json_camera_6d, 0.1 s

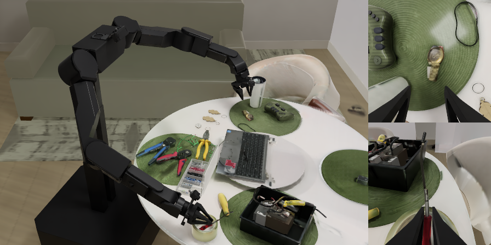R 93 364 1539, 89 43 -10, -35 53 -77, 11. L 326 -139 2198, 29 88 37, -87 41 -28, 46. Camera 1244, 0 -83 -56
{"right": {"position": [0.093, 0.364, 1.539], "rotation": [0.280, -0.726, -0.628, -0.349, 0.533, -0.771], "gripper": 0.011}, "left": {"position": [0.326, -0.139, 2.198], "rotation": [0.400, 0.242, -0.884, -0.869, 0.407, -0.282], "gripper": 0.046}}

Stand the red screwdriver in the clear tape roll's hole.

{"right": {"position": [0.093, 0.365, 1.541], "rotation": [0.274, -0.730, -0.626, -0.340, 0.535, -0.773], "gripper": 0.034}, "left": {"position": [0.326, -0.139, 2.198], "rotation": [0.401, 0.243, -0.883, -0.869, 0.407, -0.282], "gripper": 0.048}}
